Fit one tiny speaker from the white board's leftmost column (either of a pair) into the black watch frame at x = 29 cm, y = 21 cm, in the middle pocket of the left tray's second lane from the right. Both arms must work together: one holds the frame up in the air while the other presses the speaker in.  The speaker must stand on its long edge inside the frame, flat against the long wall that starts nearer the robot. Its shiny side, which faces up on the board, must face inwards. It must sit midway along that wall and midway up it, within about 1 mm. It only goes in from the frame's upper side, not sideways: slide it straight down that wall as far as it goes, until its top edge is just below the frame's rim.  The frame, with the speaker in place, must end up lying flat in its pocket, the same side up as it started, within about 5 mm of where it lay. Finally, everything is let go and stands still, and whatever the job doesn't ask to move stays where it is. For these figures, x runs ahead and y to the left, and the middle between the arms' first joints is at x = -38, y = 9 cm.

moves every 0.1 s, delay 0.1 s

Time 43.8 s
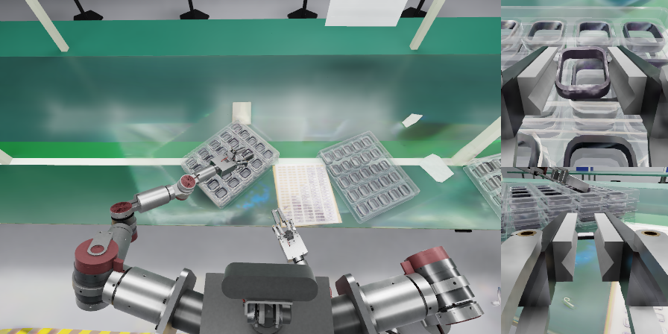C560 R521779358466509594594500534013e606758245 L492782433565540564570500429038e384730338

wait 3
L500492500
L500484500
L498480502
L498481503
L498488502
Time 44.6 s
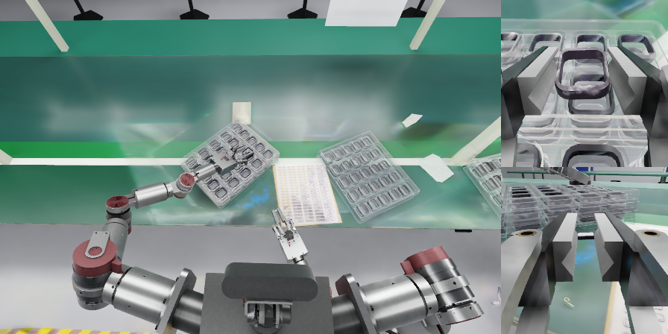C560 R521779358466509594594500534013e606758245 L492776432565541564570499429038e382724341

L499495502
hold
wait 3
L504497495503501502490
L509494491507502504490
L516488484513505507490
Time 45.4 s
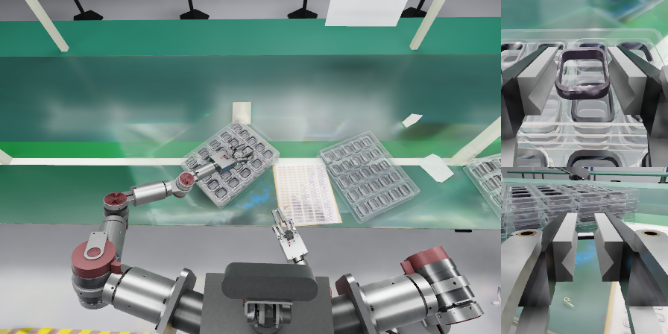C560 R521779358466509594594500534013e606758245 L493774432565540565570503428038e381722343

L522484478518507509490
R506496501500502500500 L529481470523509511490
R513492502500505500500 L534479465526510513490
R526487504499509500500e503499497 L535482464527510514490
R535483505499512500500e504499496 L535485465528510514490
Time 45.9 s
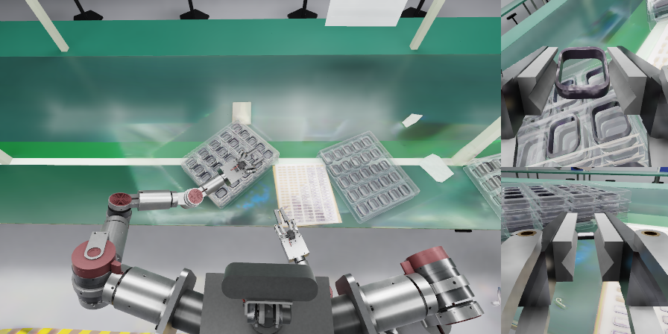C560 R525777358471510595596499530013e606758243 L505765418568526568554545429038e385723342

R538481506499513501500 L535490465528511513490e519513496
R538480506500513501500 L534495466528511513490e519513495
R525487510499509501500 L531501467528511514490
R512494516499505500500e498505512 L532503467529511515490
R503497517e500508520 L531504468529511514490
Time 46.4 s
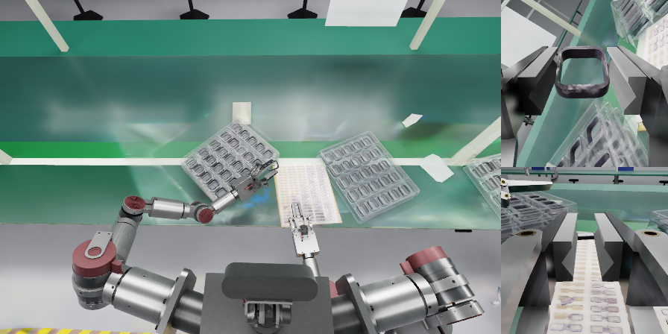C560 R541769362490511599599500510013e605756240 L522761400577508563526587457038e395727341

R499497517 L532503467528511514490
R498499510 L529502471525509513490
R499499503 L526502474522508511490
Re505503507 L522505476514506506490
Re506504508 L519507478506503503490
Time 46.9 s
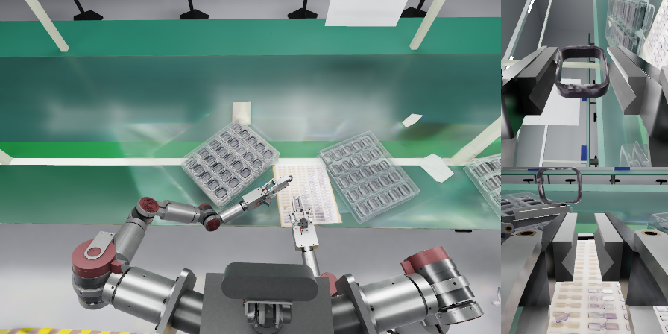C560 R541768367491511599600501509013e604759246 L535764385586499551501600499038e405729340

L515508482
L512507486
L506503493
L502501497
hold
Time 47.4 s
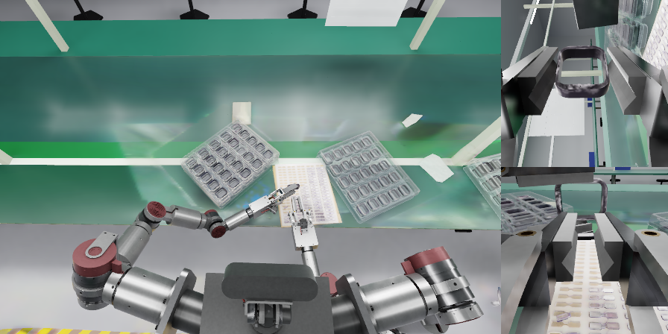C560 R541769367491511599600500509013e605759248 L541766378587499549500600503038e410732338

hold
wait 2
R500500503 L502501497
R499500506 L503502495
R499500508 L503503494
R499500507e503504512 L503503495
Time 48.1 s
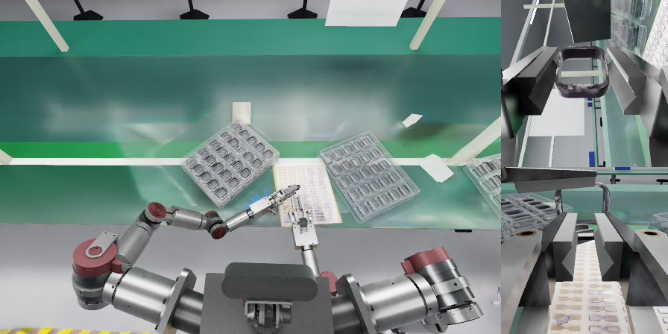C560 R541768369491511599600501509013e605760249 L541767377587499549500600503038e411732337

R499500504e504503510 L502502497
R500499502
hold
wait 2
L501499497
L501497494
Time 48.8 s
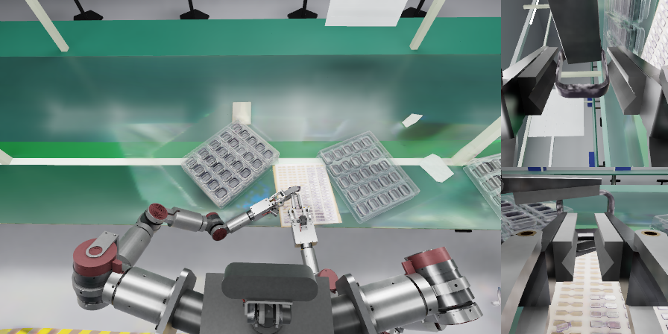C560 R541768370491511599600501509013e605761252 L542768376587499550499600503038e411733336

L501498496
hold
hold
hold
R500500504
R499500508
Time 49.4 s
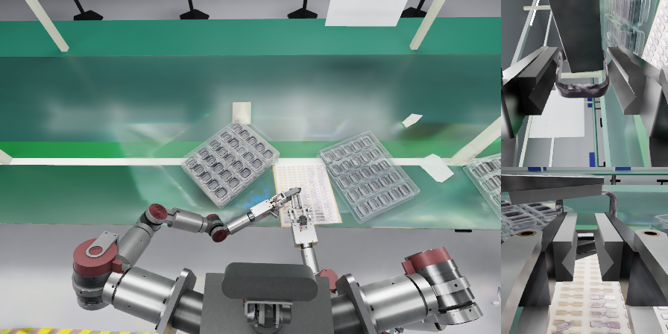C560 R541768370491511599600501509013e605761252 L542767374587499549499600503038e411733336

R499499509
R498499507
R499500506e503503512
R499500507e504504514
R499499508
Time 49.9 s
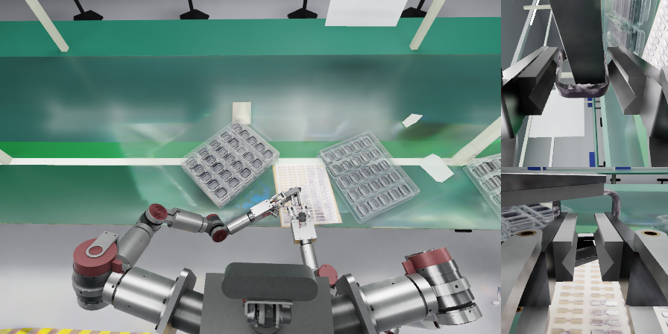C560 R540768374491511599600501509013e605761255 L542767375587499550499600503038e411733336

R499499507
R499499504
hold
hold
hold
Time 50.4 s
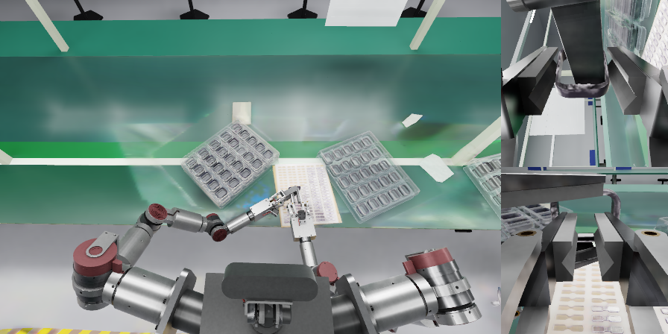C560 R540768376490511599600501510013e605762258 L542767376586499550499600503038e411733336

R500500502
R500500504
R500499503
hold
hold
hold
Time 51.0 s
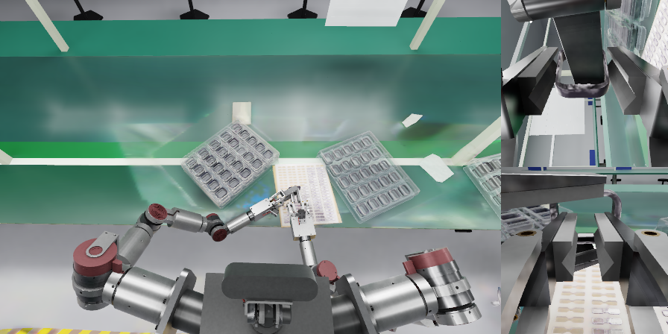C560 R540768376490511599600501510013e605762259 L542767376586499550499600503038e411733336

hold
R500500500500500500514
R500500500500500500506
hold
hold
hold
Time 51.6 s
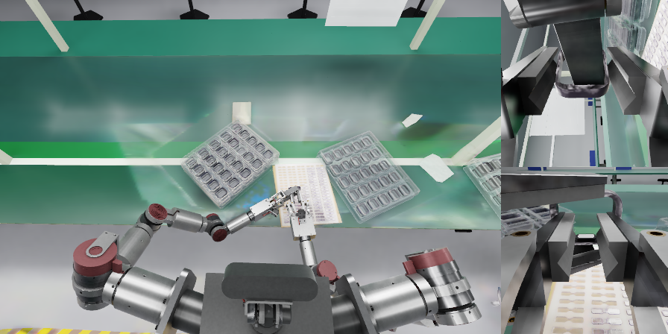C560 R540768377490511599600501510017e605762258 L542767375587499550499600503038e411733336

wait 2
R500500496
R501500491
R501500488
R501501487
R502500481500499500517e510500495
R503500474500499500518e512499492
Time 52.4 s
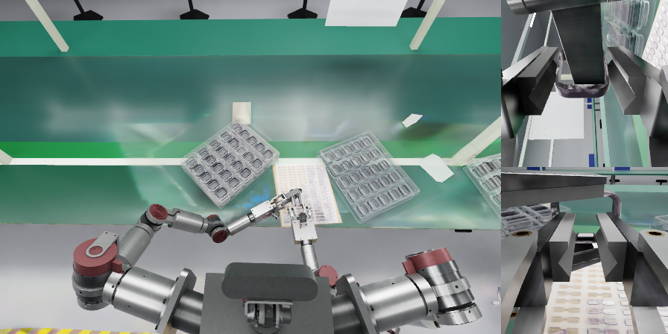C560 R541768372491511599600500509017e606762256 L543767373588499548499600503038e412733336

R502501477500500500516 L499500502
R502502482500500500505
R501501490
R501501496
R500500499
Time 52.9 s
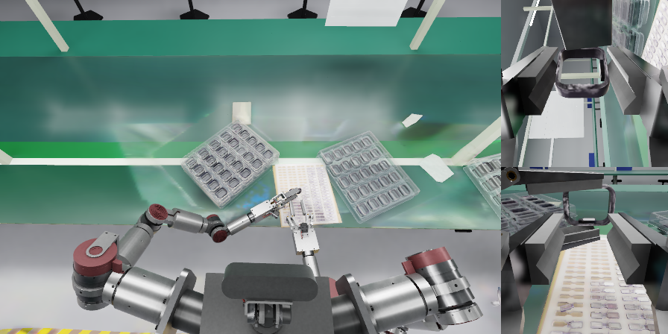C560 R541768363490511599599501510034e610761252 L543767373587499549499600503038e411733336

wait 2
L496499504497499498490
L491498509494498496490
L484496517488495494490
L479495522483494492490
L471493530477492489490
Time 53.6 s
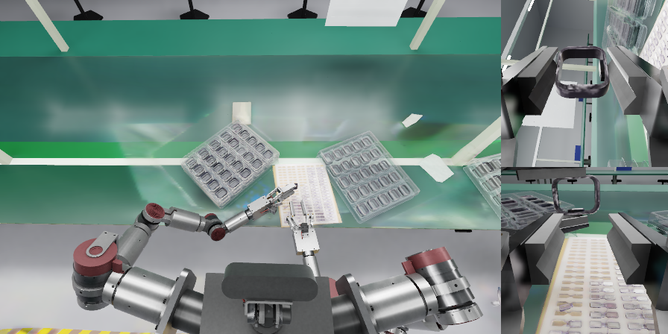C560 R541769363490511599599501510034e610761252 L538765379585500553507599489038e407733337

L466492536474491488490
L463492539472490487490
L462492540471489486490
L461496541471489486490
L461500541471490486490
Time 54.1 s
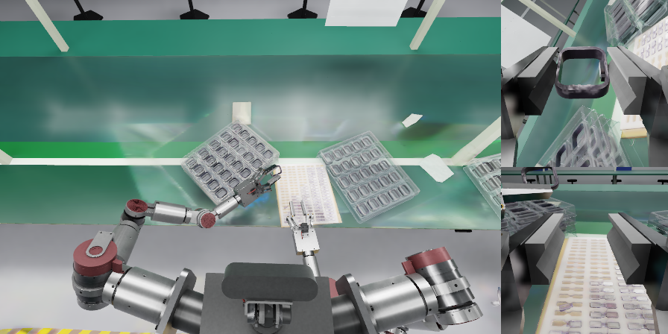C560 R541768363490511599599501510034e610761252 L521762398576513564533577446038e394729340

L460507542472490487490
L459511543473490487490
L459517543473490487490
L458521543473490487490
L464519538476491489490
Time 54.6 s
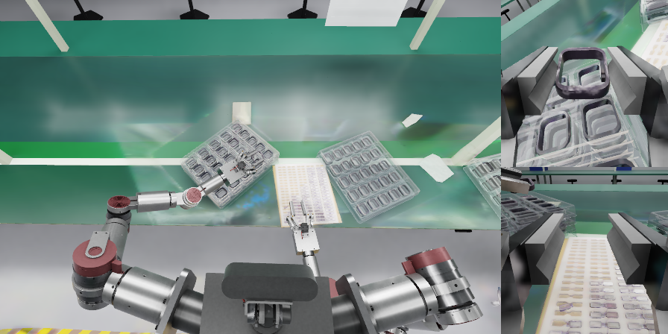C560 R541768363490511599599501510034e610761252 L502768420569531566559530425038e382725341

L469517533480493491490
L477513525488496494490
L482513518494498497490
L488513511
L491511508
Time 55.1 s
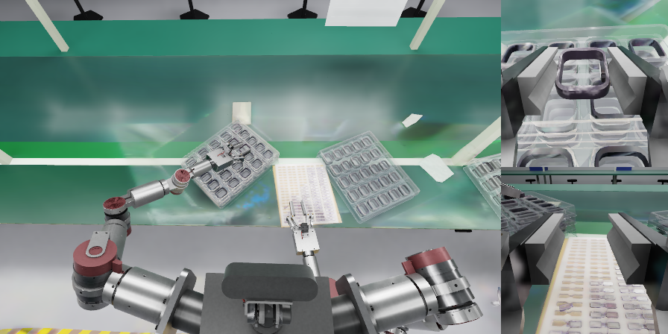C560 R541768363490511599599501510034e610761252 L488775436567540563568503426038e380726340

L496507503
L500503500
hold
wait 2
L498504501
L495506503499500501490
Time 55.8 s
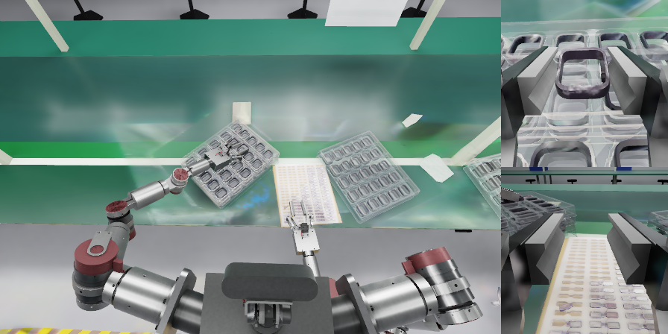C560 R541768363490511599599501510034e610761252 L486777437567540563568503426038e381728338

L495509504497499503490e501488509
L496508505496500504490
L496505507497500504490
L496504506498500503490
L497503504
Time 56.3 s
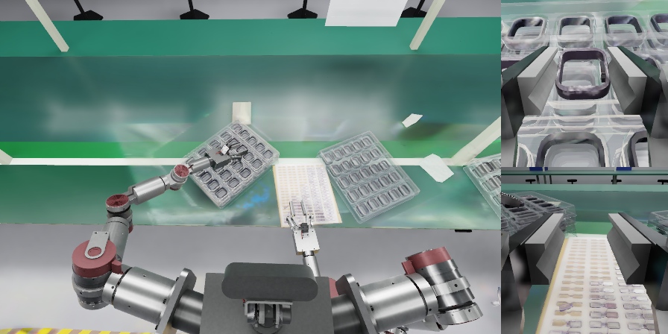C560 R541768363490511599599501510034e610761252 L485781439565546561568502426038e382724342

L498503502
L499503500
hold
hold
hold
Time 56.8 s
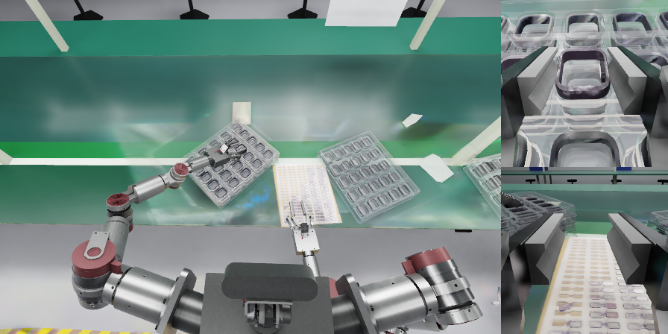C560 R541768363490511599599501510034e610761252 L484782440564547561568502427038e383723342

L500501500500500500514
hold
hold
L501500500500500500492
L501500500500500500490
L500500500500500500492
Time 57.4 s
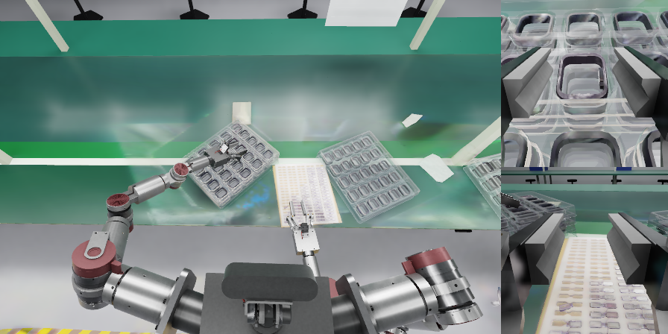C560 R541768363490511599599501510034e610761252 L484782440564547561568502427045e383723342

L499499500
hold
hold
hold
L499493501500500500510
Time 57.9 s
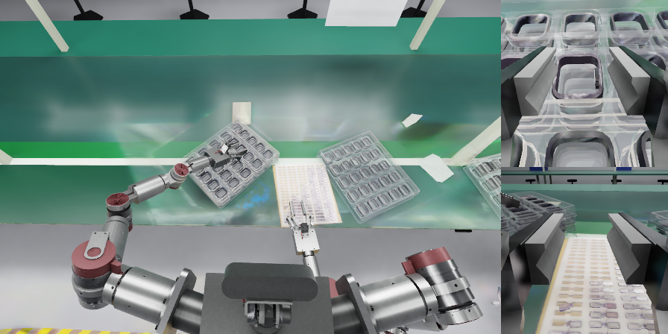C560 R541768363490511599599501510034e610761252 L484782440564547561568502427041e382722343

L499485501500500500510
L494479498501500500507
L490477493
L487482494
L488485496
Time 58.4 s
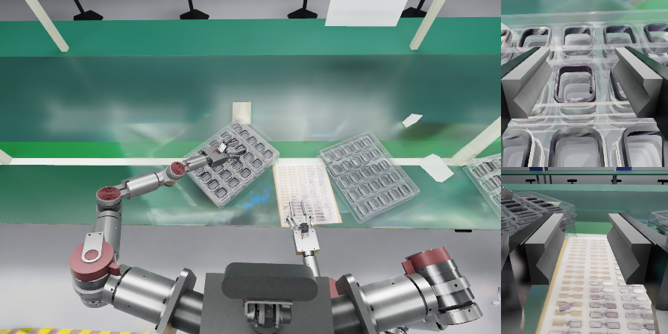C560 R541768363490511599599501510034e610761252 L482775437565547560567502426049e377715345

L494492498
L497497500
hold
hold
hold
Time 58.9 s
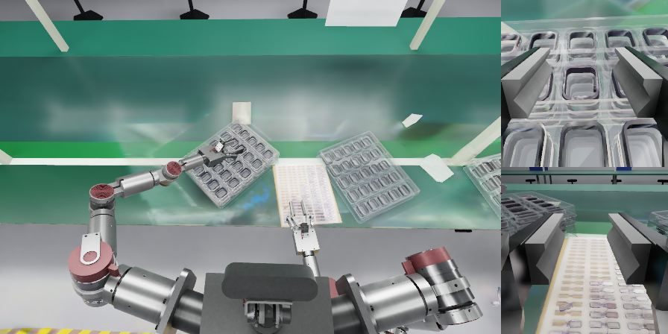C560 R541768363490511599599501510034e610761252 L480772436564547560567503426049e373711345

hold
hold
hold
hold
hold
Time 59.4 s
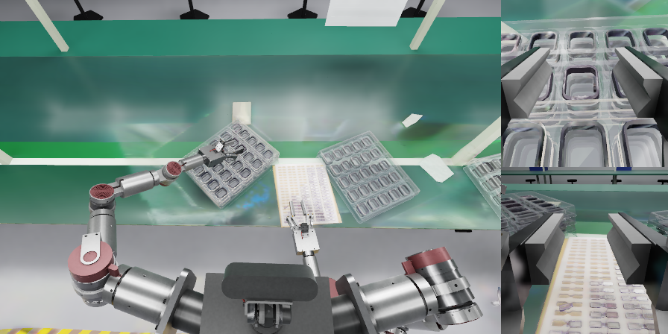C560 R541768363490511599599501510034e610761252 L480772436564547560567503426049e373711345

hold
hold
hold
hold
hold
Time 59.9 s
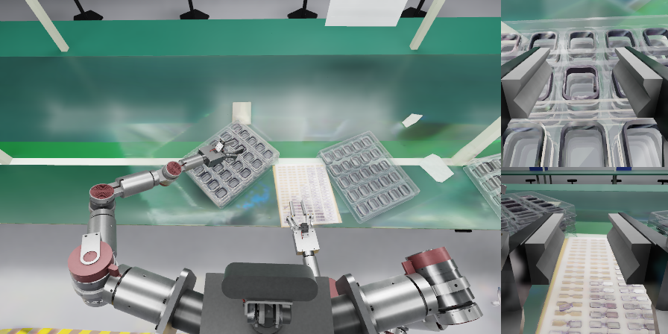C560 R541768363490511599599501510034e610761252 L480772436564547560567503426049e373711345

done
